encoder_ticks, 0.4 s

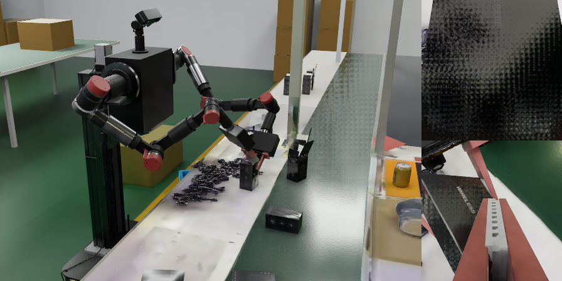R joints 138 -112 -91 -80 7 97 -33, 494 -28 158, 42 46 -78, 75 -66 1, 0. L joints -132 -116 92 -56 -31 93 -103, 486 4 88, -13 -75 -65, 99 -16 -1, 57. Camera 943 -1741 856, -32 88 -34, 94 34 0
3615,778,1016,1143,2133,3147,1674,0,541,733,3090,1407,1692,3106,878,57

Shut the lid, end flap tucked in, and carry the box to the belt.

3566,763,983,1117,2116,3132,1687,0,543,740,3106,1405,1676,3101,871,55
